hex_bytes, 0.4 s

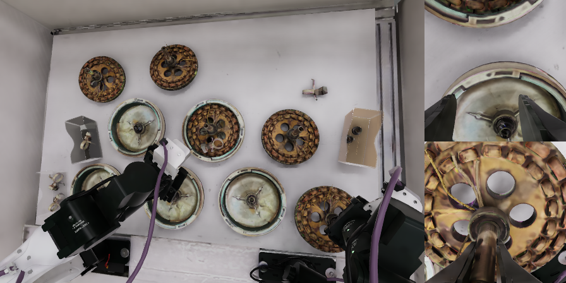R 177 568 -133, 18 96 22, 78 -1 -62, 14. L -205 552 -22, 34 84 43, 78 1 -63, 46. Camera 698, -19 98 9, 98 19 0

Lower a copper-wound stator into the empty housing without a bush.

6A35A57318CF80078AFFF8008008008008008007D6
